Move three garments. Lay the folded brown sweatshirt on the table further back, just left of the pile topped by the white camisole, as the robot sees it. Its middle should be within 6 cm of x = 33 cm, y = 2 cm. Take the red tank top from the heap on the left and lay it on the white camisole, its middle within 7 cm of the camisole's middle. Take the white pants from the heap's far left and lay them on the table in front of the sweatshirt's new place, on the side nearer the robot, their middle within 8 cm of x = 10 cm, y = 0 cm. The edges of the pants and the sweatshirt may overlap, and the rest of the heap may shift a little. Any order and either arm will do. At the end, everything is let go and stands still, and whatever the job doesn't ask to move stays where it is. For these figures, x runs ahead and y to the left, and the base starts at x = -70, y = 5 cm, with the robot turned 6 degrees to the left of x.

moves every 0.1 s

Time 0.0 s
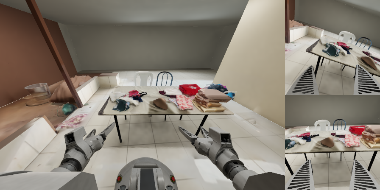C530 R577605335503540592600502496119e552562173 L446607335501536593594467512119e461563174 E500530

B504499502 E502501
B509497500
B514496500
B518494500
B520493500
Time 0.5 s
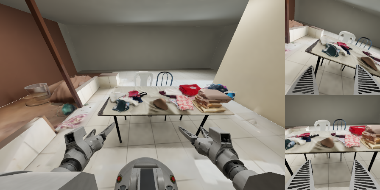C530 R574604336503540592600502496119e550561173 L443605335500536593593467513119e459562173 E500530

B521493500
B521492499
B521492499
B521492500
B521492500
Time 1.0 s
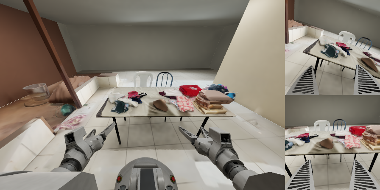C530 R571605335504540592600502495119e546562173 L441606335501536593594467512119e455563174 E500530

B521492500
B521492500
B521493500
B521493499
B521493499
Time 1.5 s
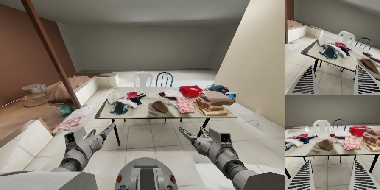C529 R574609339504540592600502496119e549566177 L444611339501536593594467512119e458567178 E500530

B521492500
B522492500
B522492500
B522492499
B521492500
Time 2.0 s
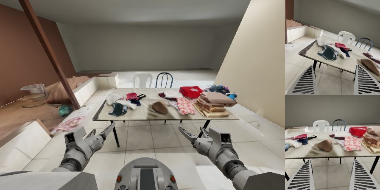C530 R571606335503540592600502496119e547562173 L440607334500536593593467513119e456564173 E500530

B521492500
B521492500
B521492499
B521492499
B521492500
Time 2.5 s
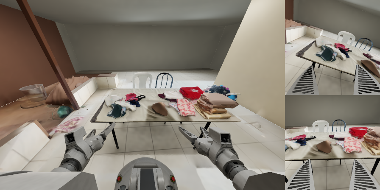C529 R572606338502540592600502497119e550562175 L442607336499536593593467514119e459564175 E500530

B521492500
B521493500
B521493500
B521493499
B521492499
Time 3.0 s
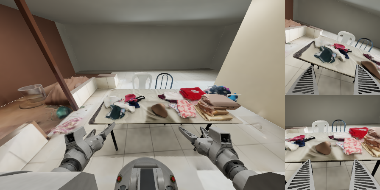C530 R573606336502540592600502497119e550562173 L443607334500536593593467513119e459564173 E500530

B521492500
B521492500
B521492500
B521492500
B522492500
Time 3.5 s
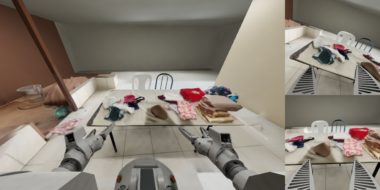C529 R572608338502540592600502497119e550564175 L442609336499536593593467514119e459566175 E500530

B522492500
B522492499
B521492499
B521492500
B521492500
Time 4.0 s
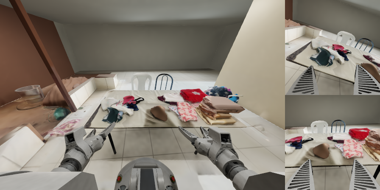C529 R570605339502540592600502498119e549562176 L440606336499536593593467514119e458563175 E500530

B521493500
B521493500
B521493499
B521492499
B521492499
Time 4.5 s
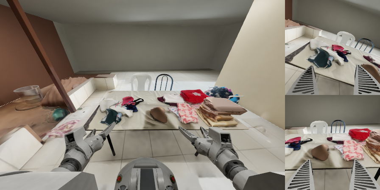C530 R573601336503540592600502496119e549558174 L442603335500536593593467513119e458560174 E500530

B521492500
B521492500
B521492500
B521492500
B521492499
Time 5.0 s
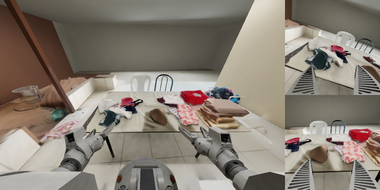C529 R574600335502540592600502497119e551557172 L443601333500536593593467513119e460558172 E500530

B521492499
B521492499
B522492499
B522492499
B522493499
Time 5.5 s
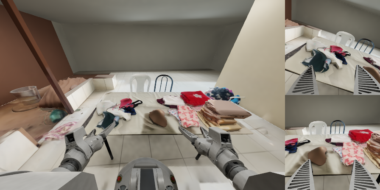C530 R571604337503540592600502496119e547561174 L440605335500536593593467513119e456562174 E500530

B521493500
B521493500
B521492500
B521492500
B521492499
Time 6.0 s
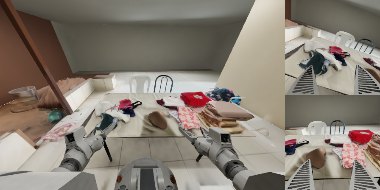C530 R573602341503540592600502496119e549558179 L442603340500536593593467513119e458560179 E500530

B521492499
B521492499
B521492500
B521492500
B521492499
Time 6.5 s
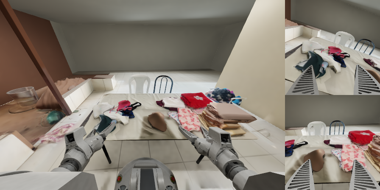C530 R576602339501540592600502498119e555559176 L446603335499536593593467514119e464560174 E500530

B521492499
B521492500
B521492500
B521493499
B522493499
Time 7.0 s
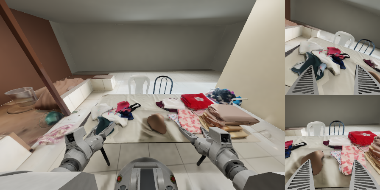C530 R572606337502540592600502497119e549563175 L442607335500536593593467513119e458564174 E500530

B522493499
B522492500
B521492500
B521492499
B521492499
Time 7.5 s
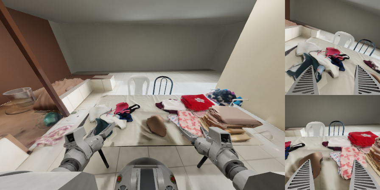C530 R572607337501540592600502498119e550563174 L441608334499536593593467514119e459565173 E500530

B521492500
B521492500
B521492499
B521492499
B521492499
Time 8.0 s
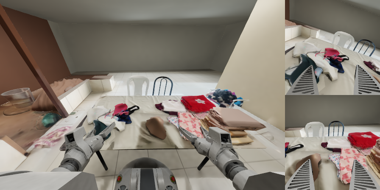C530 R573603335502540592600502497119e549560173 L442605334500536593593467513119e458562173 E500530

B521492499
B521492500
B521493500
B521493499
B521493499
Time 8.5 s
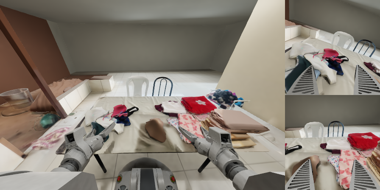C530 R571605339502540592600502498119e550562176 L441607336499536593593467514119e459563175 E500530

B521492499
B522492500
B522492500
B522492500
B521492499
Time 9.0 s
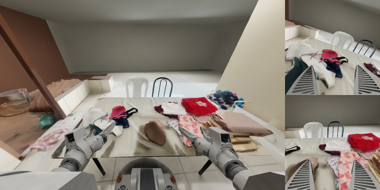C529 R577602337503540592600502497119e554559174 L447603336500536593593467513119e463560174 E500530

B521492499
B521492499
B521492499
B521492499
B521492499
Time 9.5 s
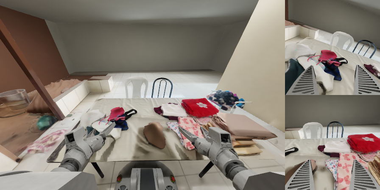C530 R573605336503540592600502496119e548562174 L442607336501536593593467512119e457564174 E500530

B521493500
B521493500
B521493499
B521492499
B521492499
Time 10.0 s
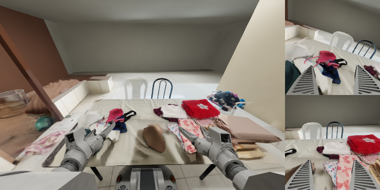C530 R573605336503540592600502496119e549562173 L442606334500536593593467513119e458563173 E500530

B521492500
B521492500
B522492499
B522492499
B522492500
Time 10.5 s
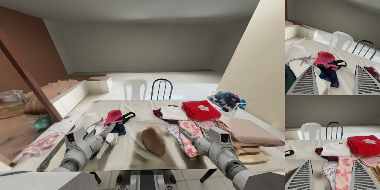C529 R574604338503540592600502496119e550561175 L443606336500536593593467513119e459562175 E500530

B521492500
B521492499
B521492499
B521493499
B521493500
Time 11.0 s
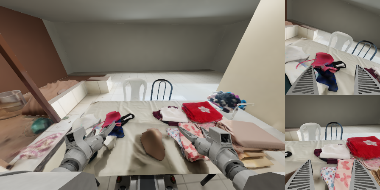C529 R573602336503540592600502496119e548559173 L442604335501536593594467512119e458561174 E500530

B521493500
B521492499
B521492499
B521492499
B517493500
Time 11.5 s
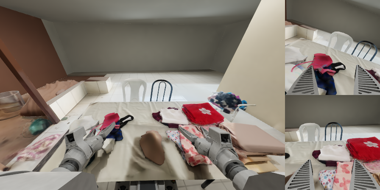C530 R574607337502540592600502497119e551564174 L444608335500536593593467513119e460565174 E500530

B512495500
B507496500
hold
hold
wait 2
L491504507498501501500
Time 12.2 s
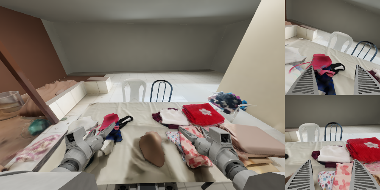C530 R571603336503540592600502496119e547560173 L439605335500537593594467513119e455563175 E500530

L481509514497502501500
L479507521497503500500e470543527
L478508524497503500500e460542531
L477510524496504502495
L476510524496504502495
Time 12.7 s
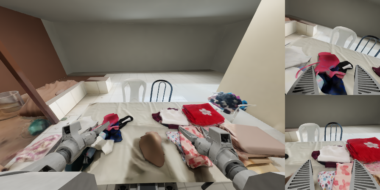C530 R571603336503540592600502496119e547560173 L427611343503544590595470512115e442580188 E500530

L476509525496504501495
L477509525497504501500e461522537
L476508525497503502500e458513534
L473511522495503502500
L473511522495503502500
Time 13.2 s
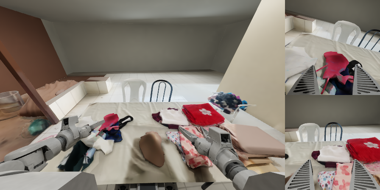C530 R571603336503540592600502496119e547560173 L414618353506552585596473509112e425589205 E500530

L475509522496503502500
L485504515498503501500e470493515
L487504512498502501495e470489510
L483507511497501501495
L484507511498502501500
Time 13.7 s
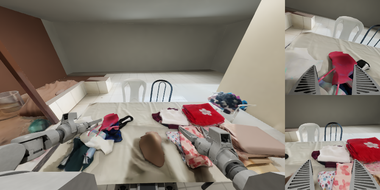C530 R571603336503540592600502496119e547560173 L406621359508556583597475507107e412588213 E500530

L489503510499502501500e479489508
L489503508499501501500e480487505
L492504506
L493504505498500501500
L495502504e486489504
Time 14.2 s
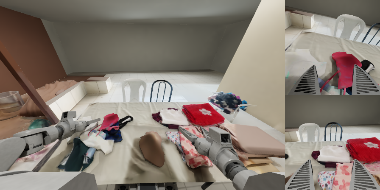C530 R571603336503540592600502496119e547560173 L401623363509558581597476506107e404584217 E500530

L497501504e484486501
L494503503499501501500
L495503503
L497502503
L499500503
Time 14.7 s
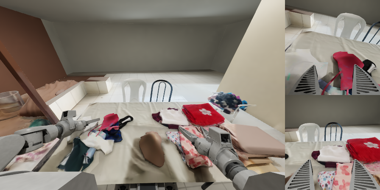C530 R571603336503540592600502496119e547560173 L399624365509559580597477506107e400580218 E500530

Le493494501
Le494494500
hold
hold
hold
hold
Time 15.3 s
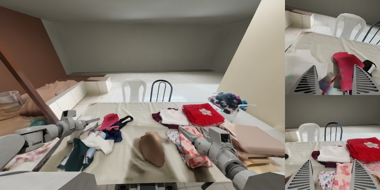C530 R571603336503540592600502496119e547560173 L399624365509559580597477506107e398579218 E500530

L502509508499501497482
L504517517498501495482
L505519525499501494474
L505519528499500494484
L502520527499500494476
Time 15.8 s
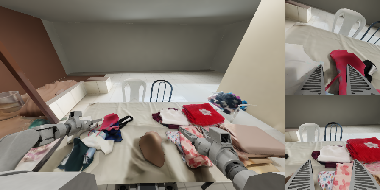C530 R571603336503540592600502496119e547560173 L403634374517560578594468505065e397580227 E500530

L501517525500500495486e492498524
L498510517500500497493e493496515
L498508512500500499496
L501510511500500499500
L500509508
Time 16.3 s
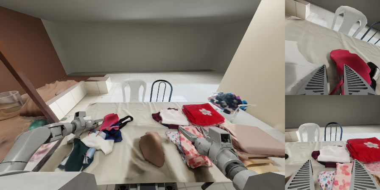C530 R571603336503540592600502496119e547560173 L404641380520560577593463505049e395580234 E500530

L499507507
L499507506
L499507505
L499505504
L499504503
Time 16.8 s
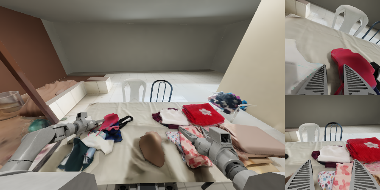C530 R571603336503540592600502496119e547560173 L404645382520560577593463505049e395581236 E500530

L499501502
L499500502
L499501501500500500483
L498504501500500500483
L498503501500500500493
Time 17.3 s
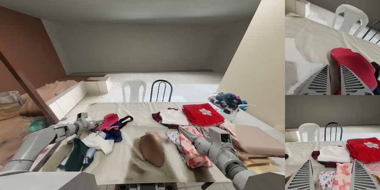C530 R571603336503540592600502496119e547560173 L404646383520560577593463505030e395581237 E500530

L498503501500500500486
L498503500500500501486
L497503500500500501477
L497504499500500501486
L497504498499500501489
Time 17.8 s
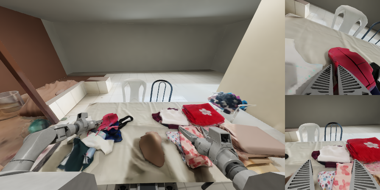C530 R571603336503540592600502496119e547560173 L404646384521559578592462504012e395581237 E500530

L498504498499500501489
L498503498499500501489
L498503498
L498503498
L498503498
L499502499
L499502499
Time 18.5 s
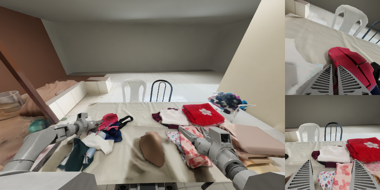C530 R571603336503540592600502496119e547560173 L404646383520559578593463505012e395581237 E500530

L499502499
hold
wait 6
L501487500501502504490
L503472500502503507490
L506452502504506511490
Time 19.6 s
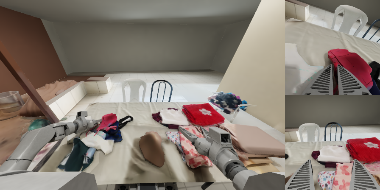C530 R571603336503540592600502496119e547560173 L403641383517561578595470502011e394579236 E500530

L511441503506508513490
L517437504506510513490
L523440504506511512490
L530442506506511510490
L537445508506512508490
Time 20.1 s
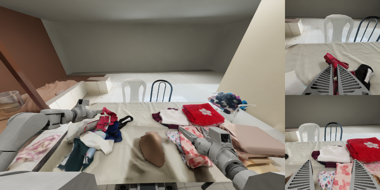C530 R571603336503540592600502496119e547560173 L411614384517558580598491485011e388572237 E500530

L545451509505512506490
L551457510505511504490
L549469508504509502490e492487518
L543477507503507501490e492487515
L530484505503504500490
